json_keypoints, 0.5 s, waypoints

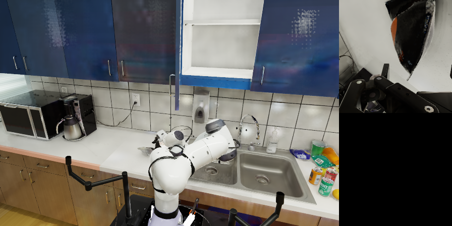R 551 284 271, 36 70 -62, -78 -13 -61, 87. Camera -700 -216 1102, 89 26 -37, 28 -96 0
{"arm": {"points": [507.5, 200.2, 345.3, 592.5, 291.3, 303.6, 508.6, 276.9, 238.6]}}

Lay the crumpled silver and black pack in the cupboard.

{"arm": {"points": [537.8, 258.2, 298.6, 625.0, 347.8, 258.0, 539.9, 337.1, 193.4]}}
